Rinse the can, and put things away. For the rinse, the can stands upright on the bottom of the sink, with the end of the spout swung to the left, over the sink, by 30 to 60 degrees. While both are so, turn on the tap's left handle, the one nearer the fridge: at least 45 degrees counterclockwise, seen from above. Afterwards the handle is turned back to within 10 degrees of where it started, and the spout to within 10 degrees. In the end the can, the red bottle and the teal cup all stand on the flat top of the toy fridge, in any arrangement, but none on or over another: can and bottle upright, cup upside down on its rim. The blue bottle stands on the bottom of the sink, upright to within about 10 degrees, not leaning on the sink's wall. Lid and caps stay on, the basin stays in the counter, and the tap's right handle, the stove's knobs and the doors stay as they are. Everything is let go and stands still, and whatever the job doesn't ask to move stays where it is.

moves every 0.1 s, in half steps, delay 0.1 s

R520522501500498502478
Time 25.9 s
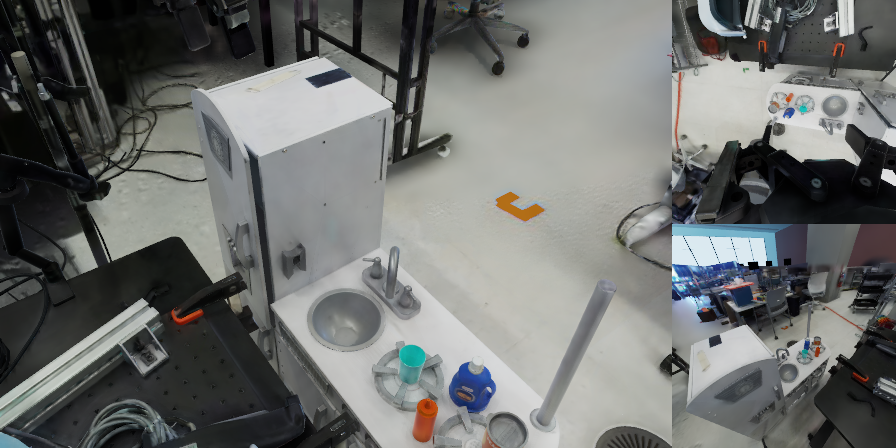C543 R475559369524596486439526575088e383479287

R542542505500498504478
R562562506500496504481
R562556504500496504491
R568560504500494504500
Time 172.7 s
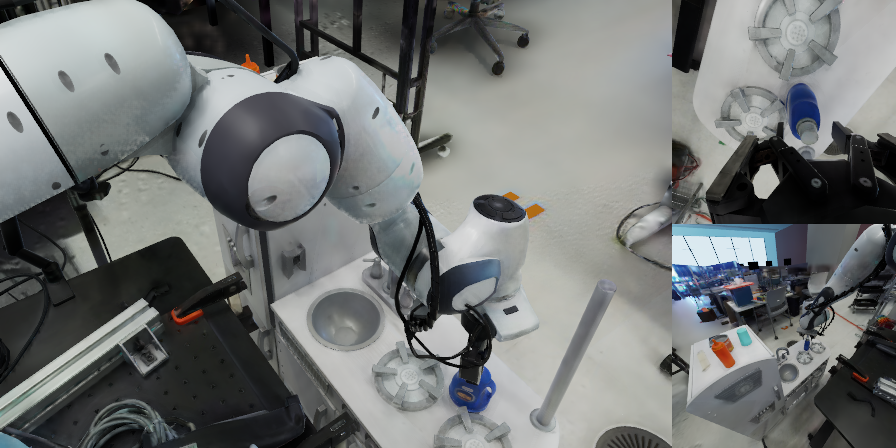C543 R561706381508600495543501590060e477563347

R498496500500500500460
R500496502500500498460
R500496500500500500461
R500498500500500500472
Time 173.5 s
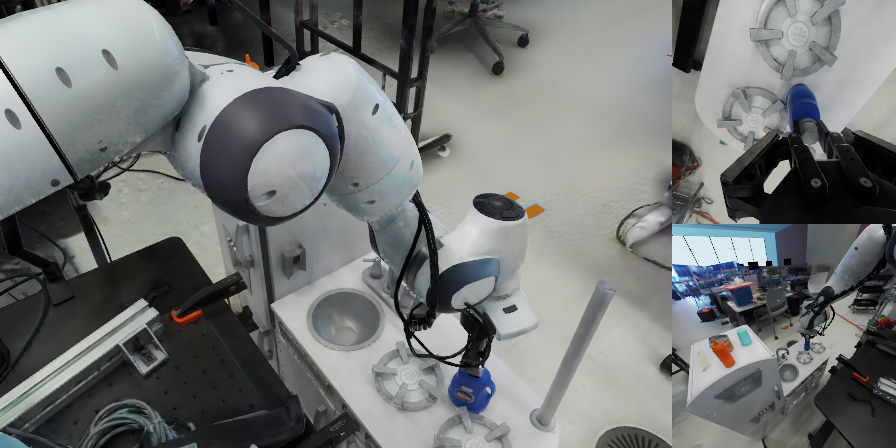C543 R560705381508600495543501590025e477561347

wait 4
R500458502502498500490
R498416504
R473402521502482500490
R445402536500468502490
R418426547500458502490
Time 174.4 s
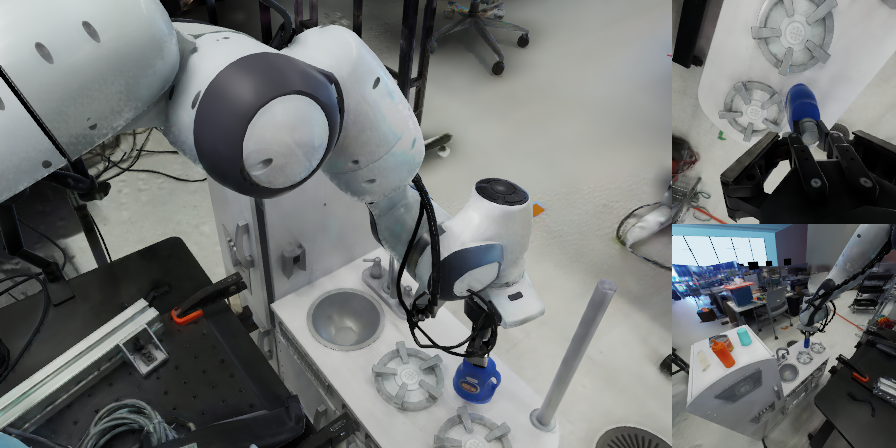C543 R561697383509599496539500592025e476555348

R402450553500452502490
R419472541500460502490
R423482539500458502490
R429484540500456500490
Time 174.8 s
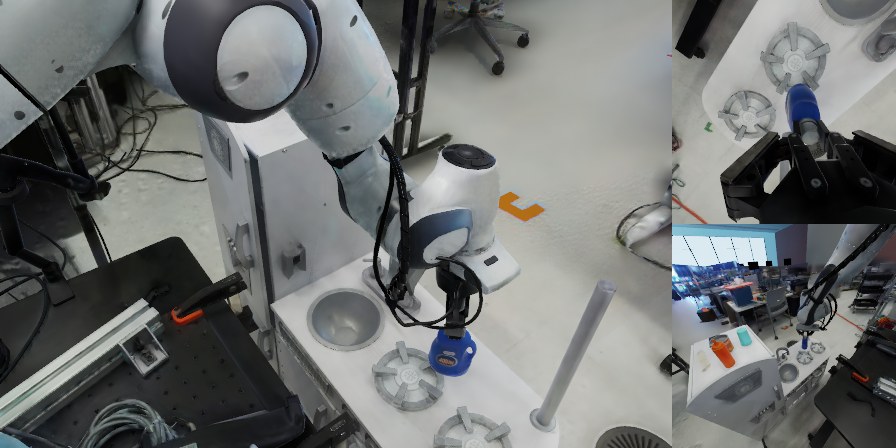C543 R549689390509600497520501598025e472543353

R445486534500464500490
R441486544500460500490
R436484550502456500490
R447486544502462500490
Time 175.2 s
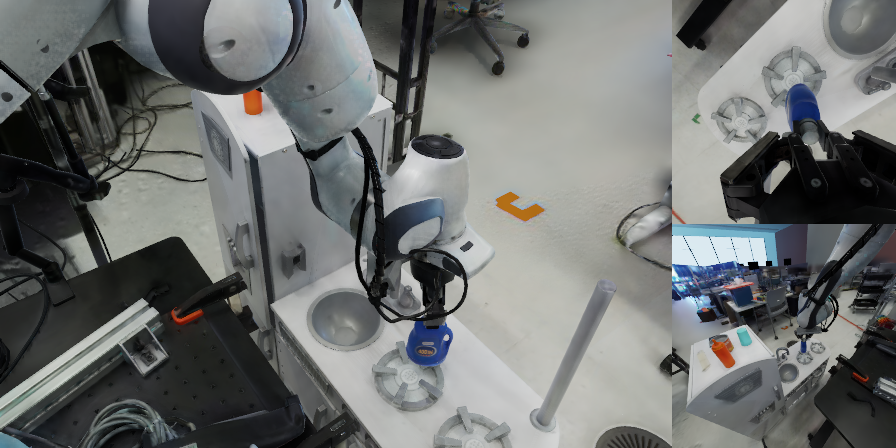C543 R540688395509600498502501600025e469538355

R442488548502460500490
R440488552502456500490
R451490546502462500490
R446490550502460500490
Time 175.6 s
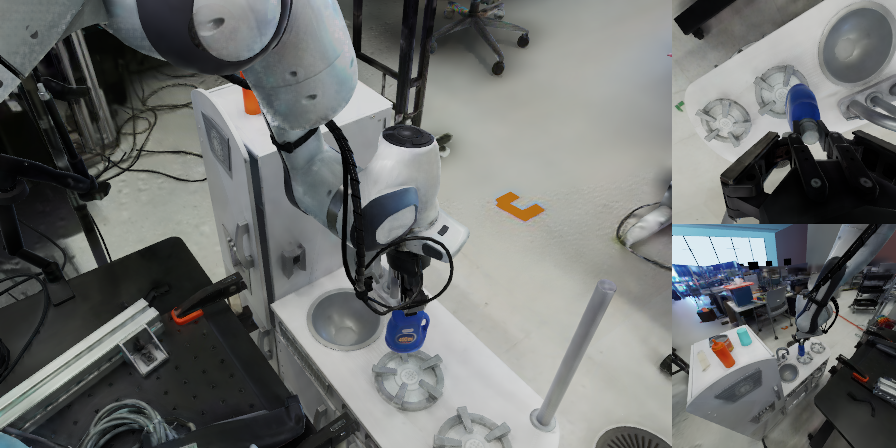C543 R531687401509600500482501598025e467535357

R442490554502456500490
R453490546502462498490
R448494552502458498490
R444496558502454498490e496494502
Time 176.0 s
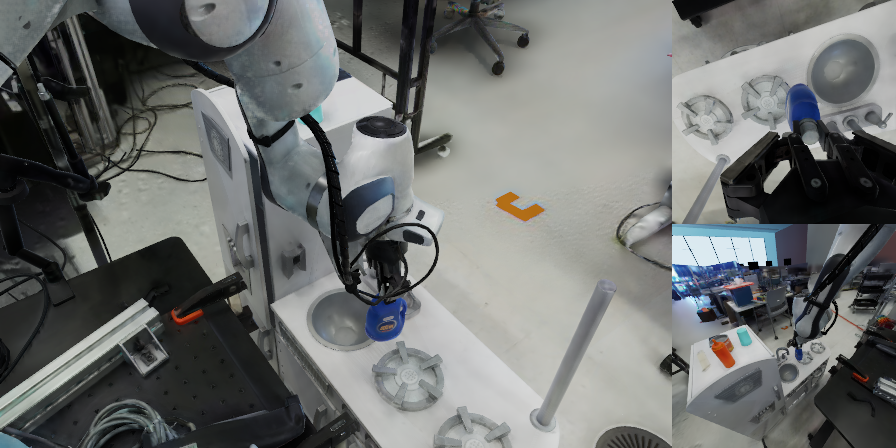C543 R522687407508600502464501593025e464533358

R458496547502464500490e502498498
R456502551504460500490
R456506555504454500490
R454516564504448498490
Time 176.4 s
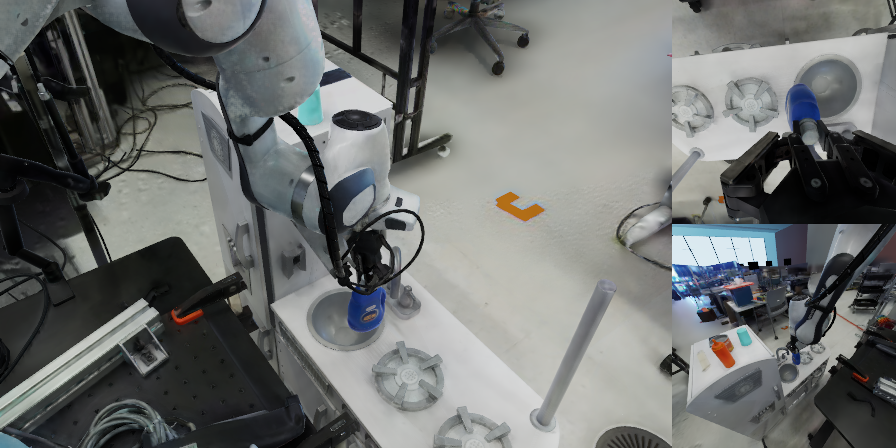C543 R512688414507600503445501583025e462533360

R454526570504446498490
R466546571504444498490
R478564571504442498490
R500586566504450498490
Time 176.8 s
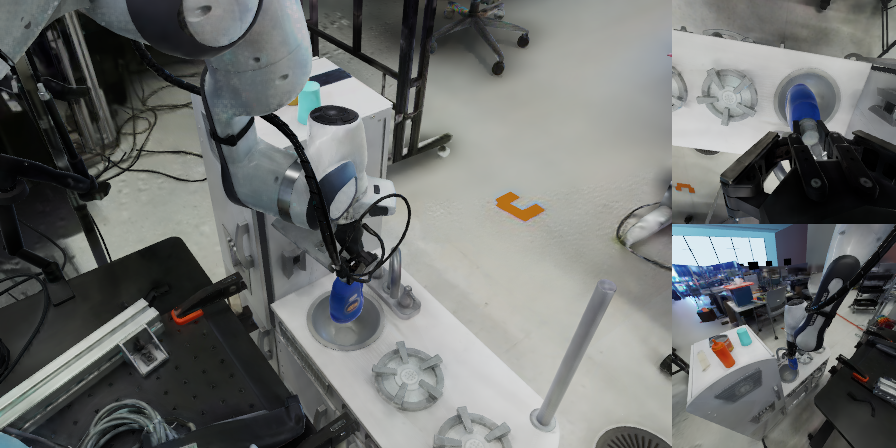C543 R504689420505600504427501568025e461535361

R516602560504460498490
R526606551506468500490
R527602543506480500490
R529588535504488500490
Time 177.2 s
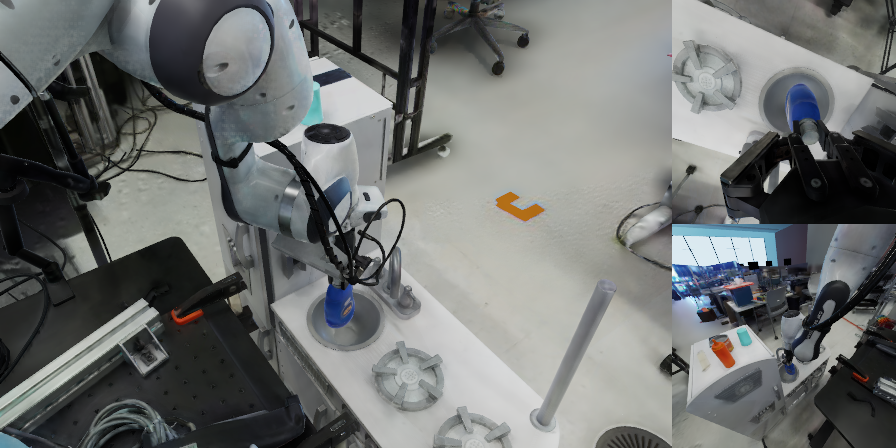C543 R502700425504600506414501552025e462545363

R529574531504494498490
R525560529
R523550527
R521542525
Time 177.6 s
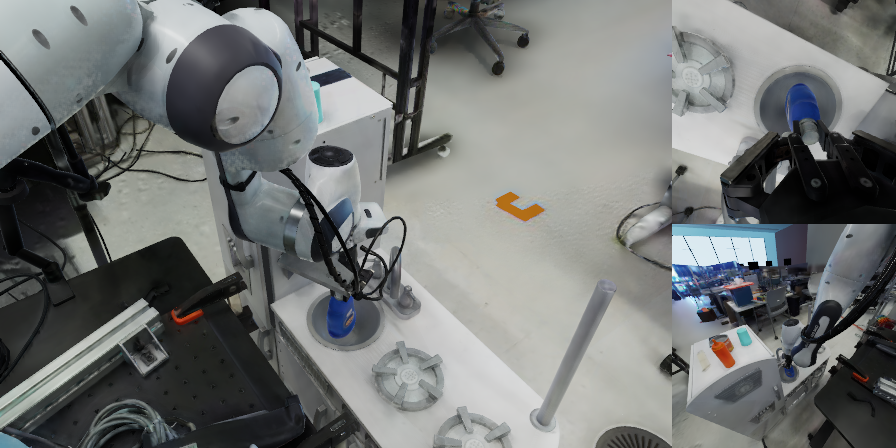C543 R503710426504600506413501549025e463555363

R519536523
R519534521
R517534521
R517534519
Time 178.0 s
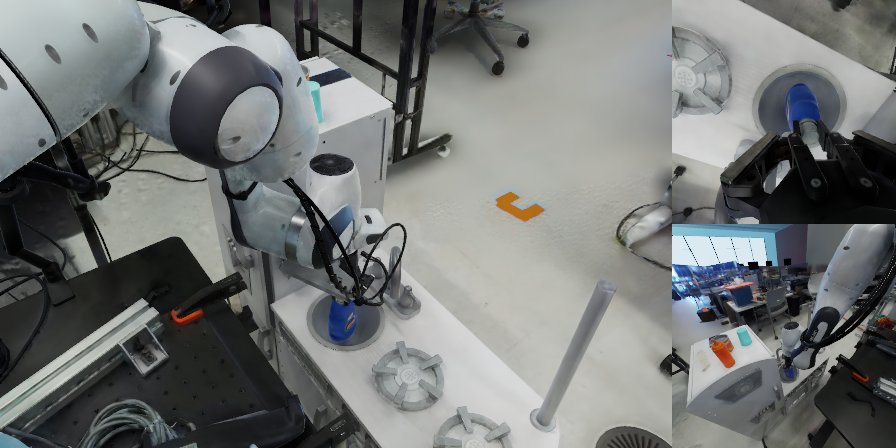C543 R503713427505600507413501549025e463559363

R515530520
R515524520
R515518518
R515514518
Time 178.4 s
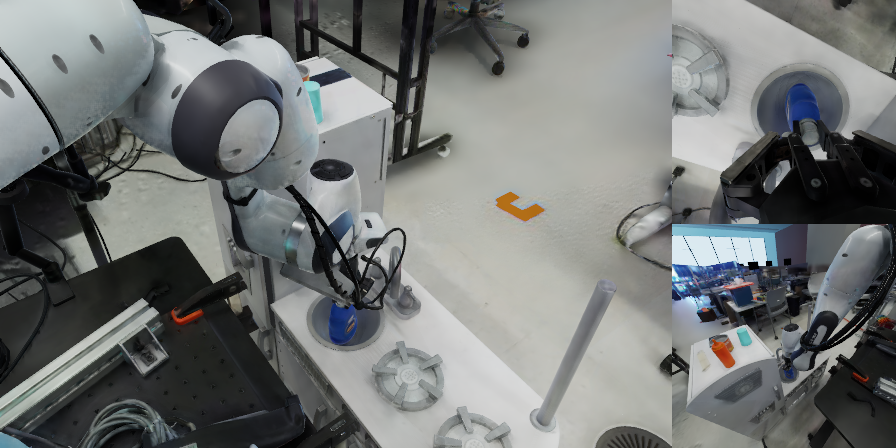C543 R503716427505600507413501549025e463562363

R515512518
R513512516
R515510518
R519504517
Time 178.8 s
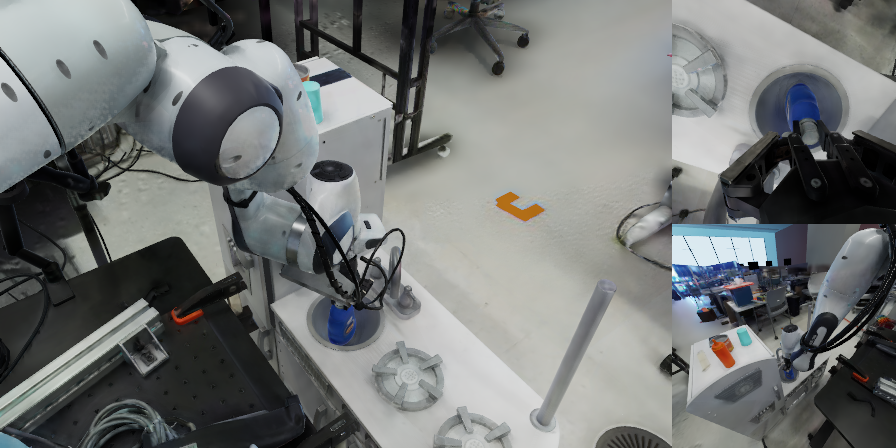C543 R503718427504600506412501548025e463564362

R521498515
R514494514
R506494508
R498494504
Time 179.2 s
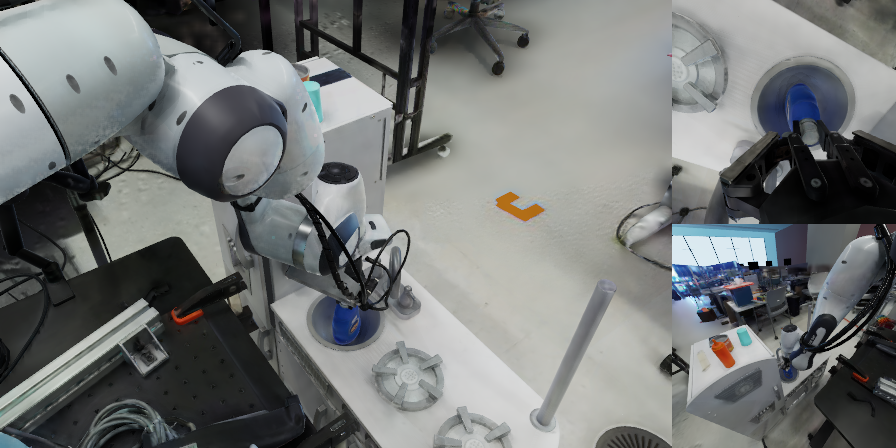C543 R505718429505600508412501548025e464566361

R496496500
R496498498
R496498496
R496498496
R498498496
R498498496
R498498496
R498498496
R498498496
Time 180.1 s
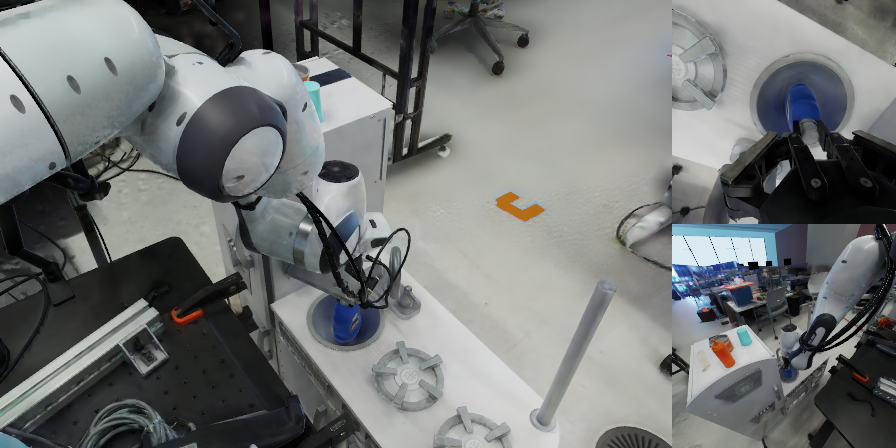C543 R505718430505600508413500549025e464566361

R498498496
hold
hold
R502496498
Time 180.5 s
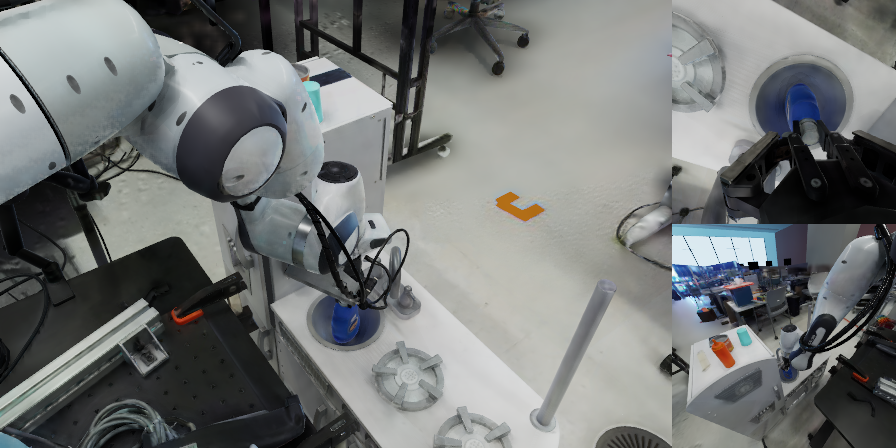C543 R505718429505600508413500548025e464566361

R502496500
R502496500
R502500500
R502506500
R502512500
R502516500
R502516500
R500516500
R500516502
R500516502
R502514502
R502514502
R502514504
R504510506
R506508508
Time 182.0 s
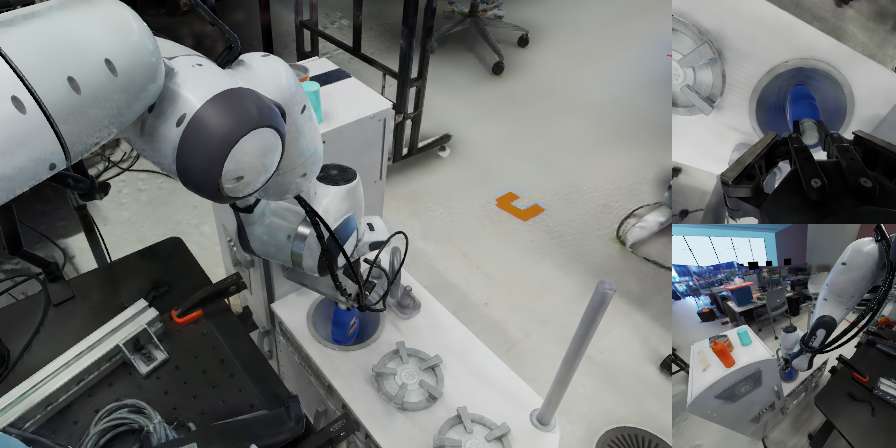C543 R505719429505600507412501548025e463567361

R504506506
R502506504
R500500500
hold
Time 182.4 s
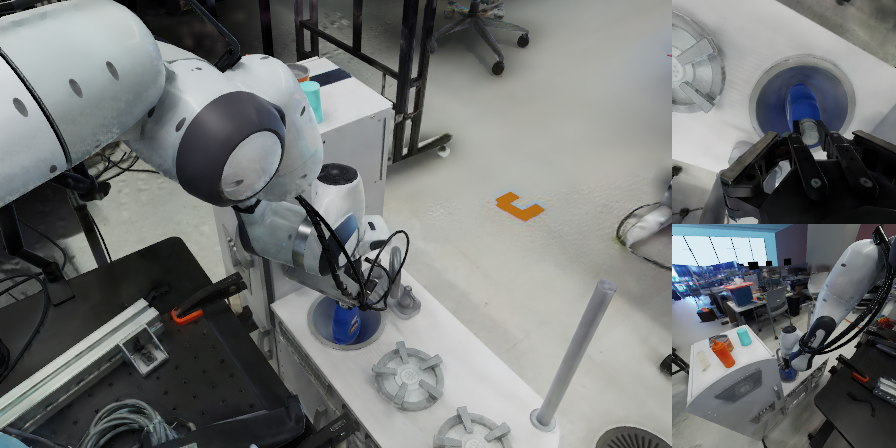C543 R505719429505600507412501548025e463568361

hold
hold
R500500500500500500534
R500500500500500500534
R500500500500500500533
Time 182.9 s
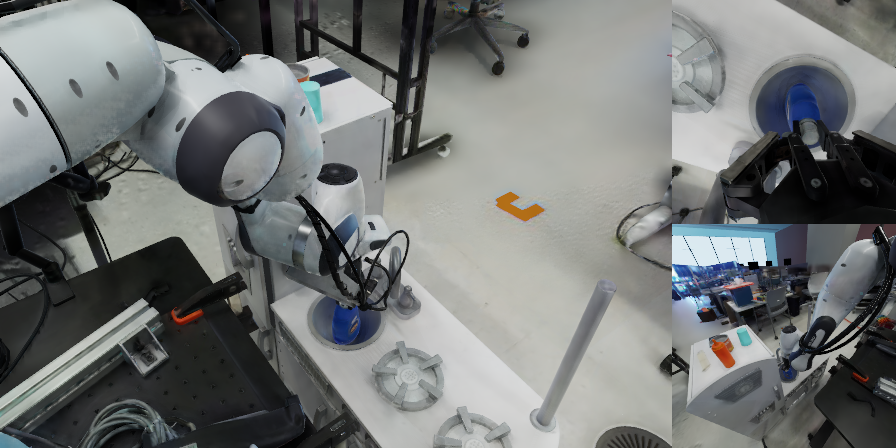C543 R505719429505600507412501548029e463568361

R500500500500500500525
R500498500500500500515
R502496502500500500506
R502496502
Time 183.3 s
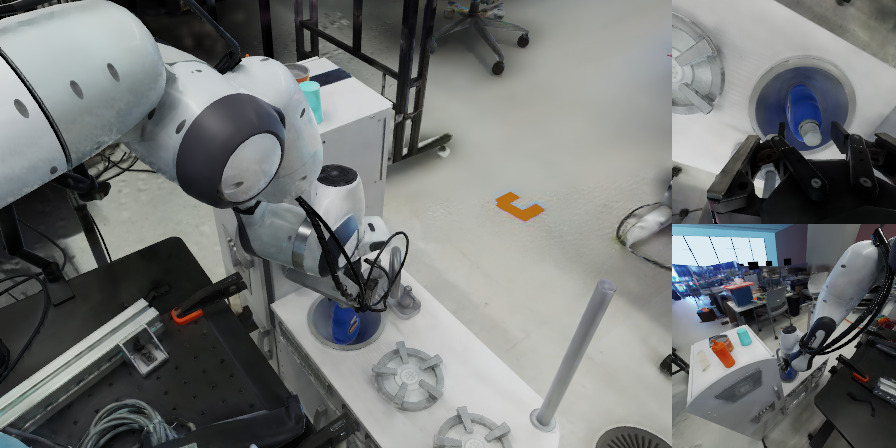C543 R505720429505600507412501548058e463568361

R500496500
hold
hold
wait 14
R498460496500500500517
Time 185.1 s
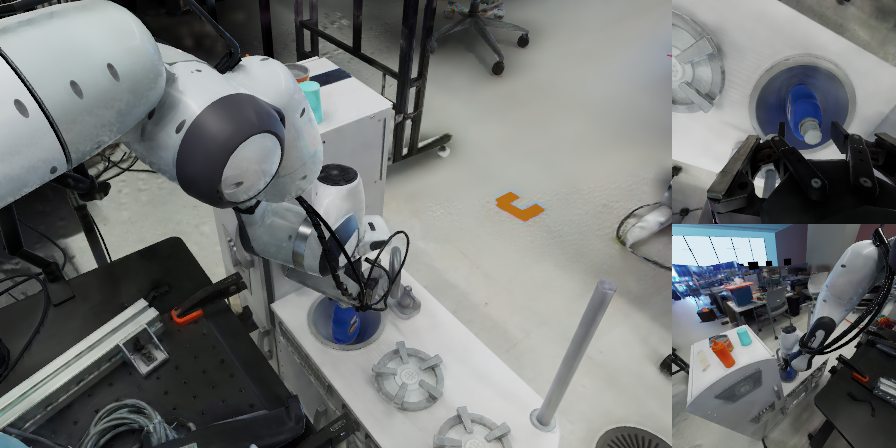C543 R505719429505600507412501548058e463566361

R496422494500500500517
R494384490500500500513
R491358484
R485344474
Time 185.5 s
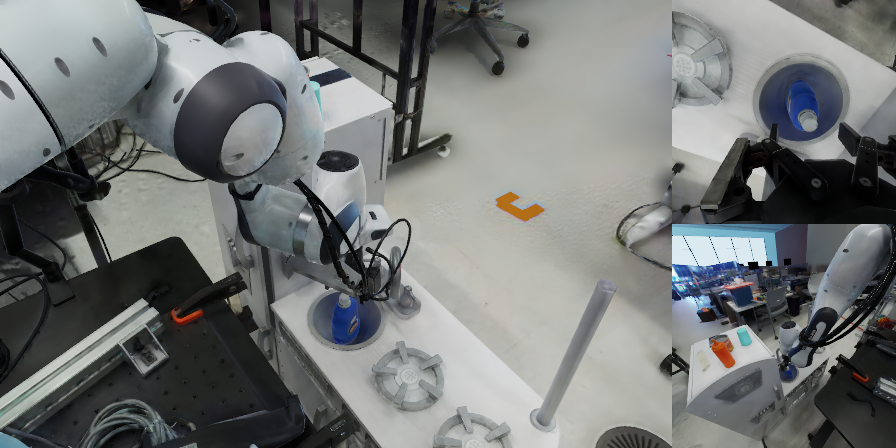C543 R506711429505600507412501548075e464559362

R481338465
R481382467
R483426473
R485468480
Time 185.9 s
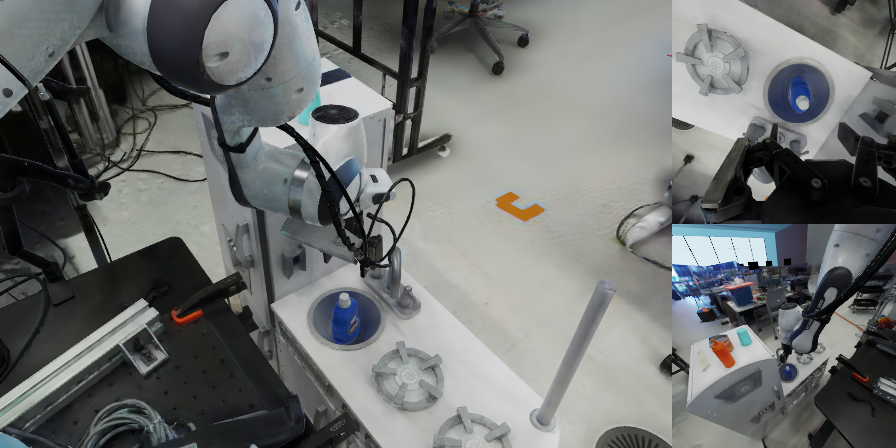C543 R505690427506600506412502548074e463539361

R490494490
R496504500
R500504506506500500500
R504502510506500500500
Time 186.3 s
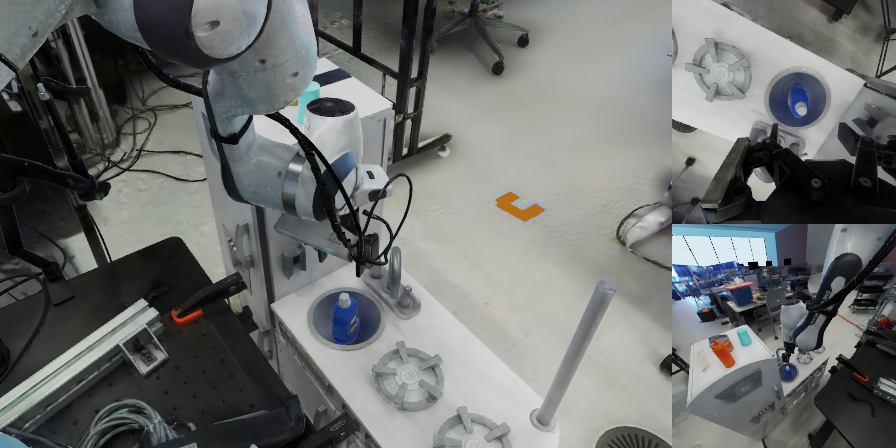C543 R503688424505600505412502548074e463534360

R504502510
R502502510
R498502510
R498504508
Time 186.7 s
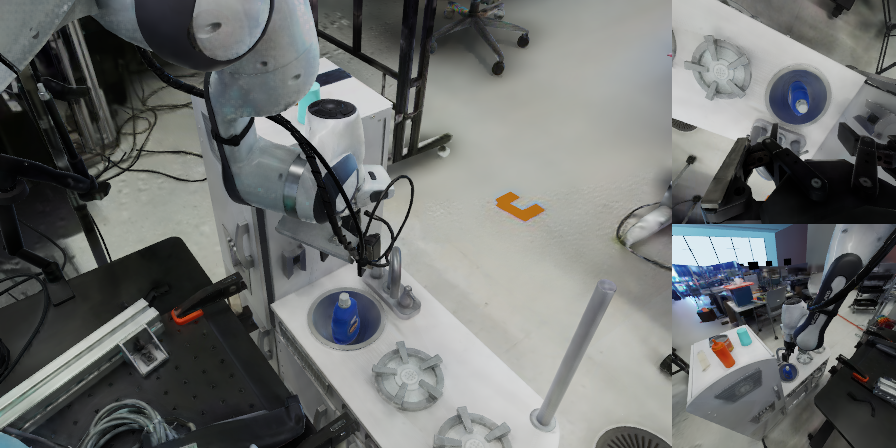C543 R504687425505600507413501549074e464534359

R498504506
R502504504
R502506502
R502504502
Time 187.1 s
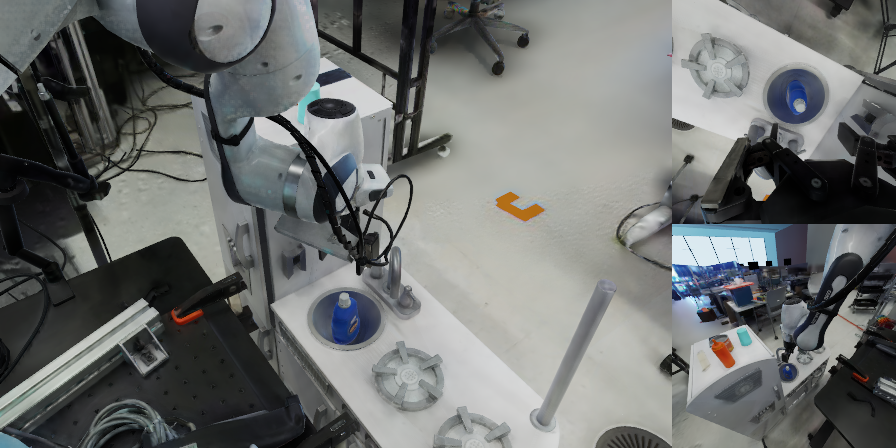C543 R503687425505600507412501548074e464534359

R504504502
R504502504
R504502504
R502502504
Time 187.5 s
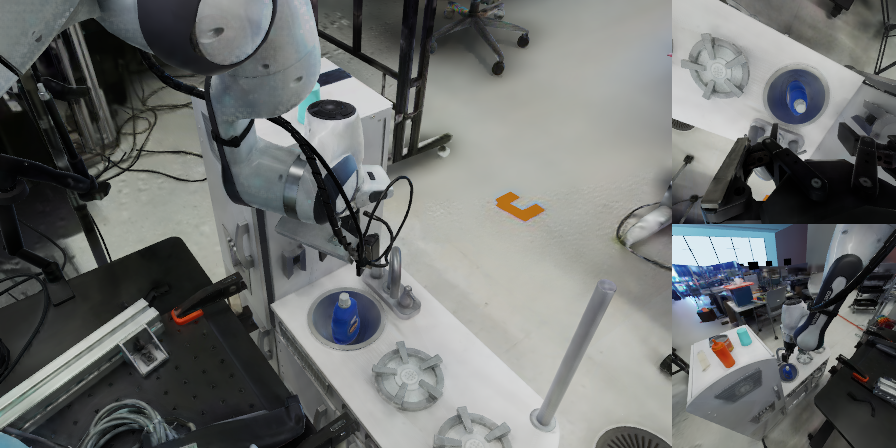C543 R503688425505600507412501548074e464535359

hold
hold
hold
hold
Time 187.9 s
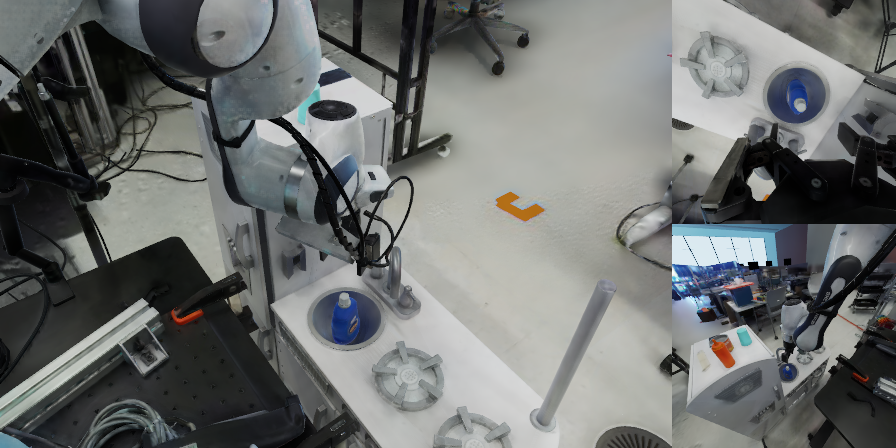C543 R503688425505600508412500548074e464535359

hold
hold
hold
hold
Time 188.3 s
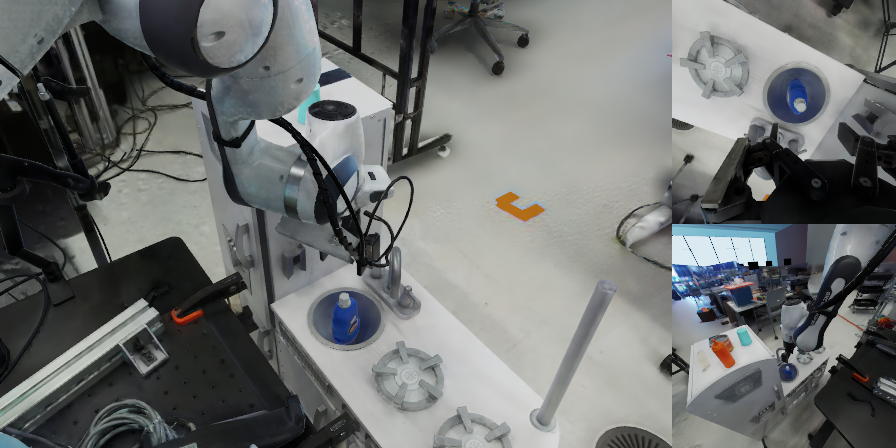C543 R503688425505600508412500548074e464535359

hold
hold
hold
hold
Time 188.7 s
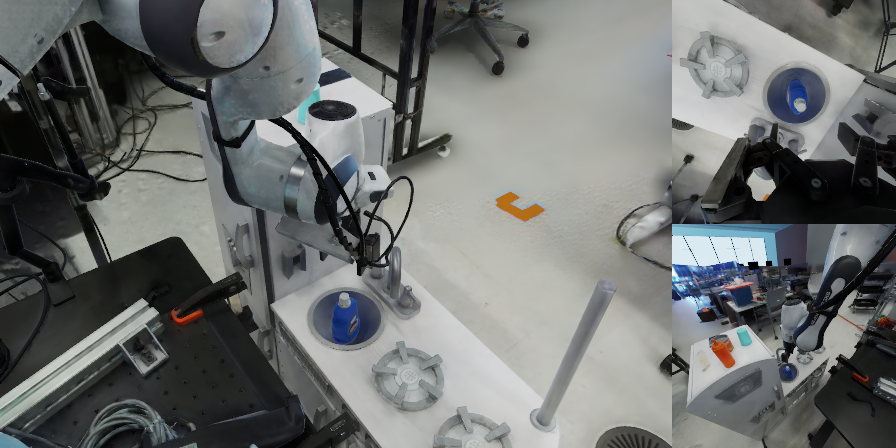C543 R503688425505600508412500548074e464535359

hold
hold
hold
hold
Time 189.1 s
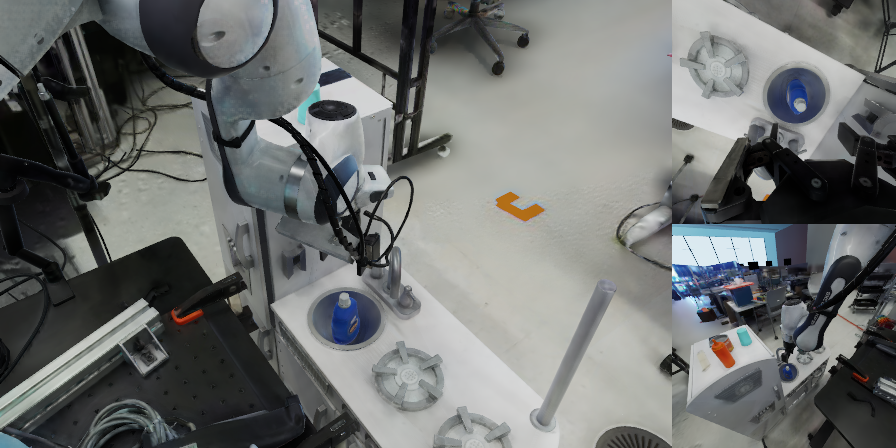C543 R503688425505600508412500548074e464535359

done
